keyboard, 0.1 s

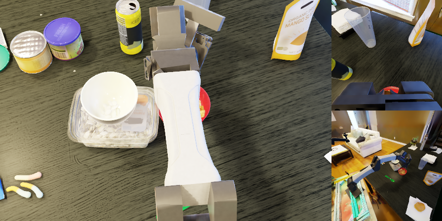R 44 679 529, 32 65 69, 88 7 -47, 13. Camera 788, 0 84 54, 100 0 0

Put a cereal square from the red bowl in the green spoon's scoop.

> s1 x2
